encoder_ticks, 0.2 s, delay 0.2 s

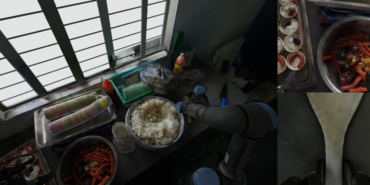R joints -115 -113 -116 -41 90 11, 416 -642 13, 0 0 -100, -60 -80 0, 32. L joints -45 -54 -111 -85 71 41, 371 371 418, 45 -1 -89, 1 -100 2, 88. Camera 71 68 1129, 53 -32 -78, -52 -85 0
742,766,723,1585,3073,2175,32,1539,1428,781,1080,2858,2509,88

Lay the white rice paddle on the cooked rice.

742,779,728,1567,3073,2175,0,1539,1428,781,1080,2858,2509,88
